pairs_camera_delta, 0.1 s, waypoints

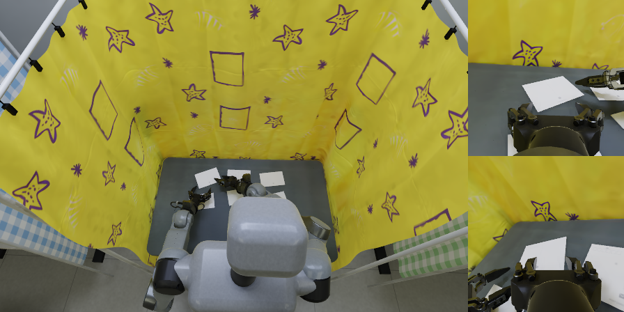R -88 129 1566, -68 -19 71, 73 -18 66, 60. L -178 185 1544, 25 -49 84, 97 9 -23, 89. Camera 1444, -1 -52 -86

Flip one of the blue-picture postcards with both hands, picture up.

R: position x=-2 y=+5 z=+8 rotation rx=-0.2 ry=-0.1 rz=+0.0 grip=-1 | L: position x=+0 y=+0 z=+9 rotation rx=-0.1 ry=+0.1 rz=+0.1
